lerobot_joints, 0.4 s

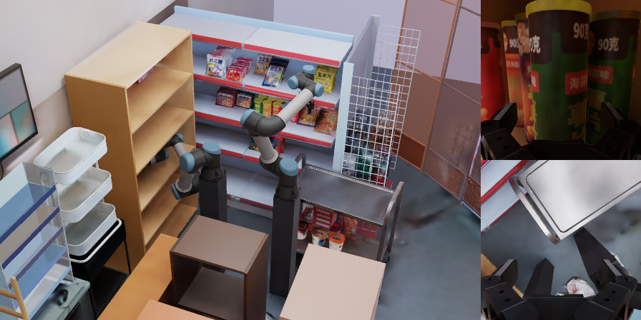R joints -203 -114 96 -72 -89 17, 330 -252 35, 1 1 -100, -65 -76 -1, 85. L joints -127 62 -88 27 -2 179, 24 920 -532, -82 57 0, 57 82 0, 85. Camera -2856 -1071 2003, 75 30 -59, 37 -93 0
{"right_j1.pos": -203.1, "right_j2.pos": -114.2, "right_j3.pos": 96.2, "right_j4.pos": -72.4, "right_j5.pos": -89.3, "right_j6.pos": 17.0, "right_grip.pos": 100, "left_j1.pos": -127.3, "left_j2.pos": 62.0, "left_j3.pos": -87.8, "left_j4.pos": 27.1, "left_j5.pos": -2.3, "left_j6.pos": 179.0, "left_grip.pos": 100}

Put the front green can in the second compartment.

{"right_j1.pos": -203.1, "right_j2.pos": -114.2, "right_j3.pos": 96.2, "right_j4.pos": -72.4, "right_j5.pos": -89.3, "right_j6.pos": 17.0, "right_grip.pos": 100, "left_j1.pos": -124.5, "left_j2.pos": 61.1, "left_j3.pos": -86.5, "left_j4.pos": 26.9, "left_j5.pos": 0.6, "left_j6.pos": 178.7, "left_grip.pos": 100}
